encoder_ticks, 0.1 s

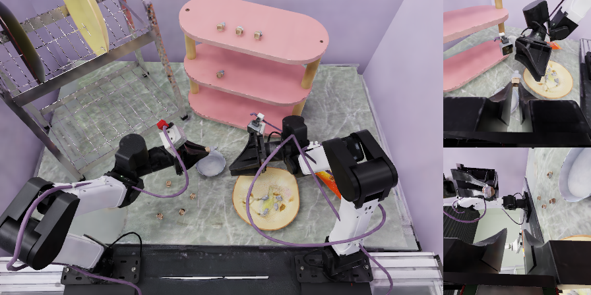R joints 17 107 39 43 -75 62, 249 -45 127, -7 99 -11, 6 -11 -99, 31. L joints -28 81 25 52 39 1, 276 40 174, 39 -92 -4, -92 -39 3, 12. Camera -174 7 947, 51 -2 -86, -1 -100 1
2244,3268,2490,2534,1194,2755,31,1729,2967,2330,2641,2492,2061,12

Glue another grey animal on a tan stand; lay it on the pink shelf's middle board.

2253,3148,2523,2075,1347,2296,32,1646,2965,2464,2475,2148,2033,7
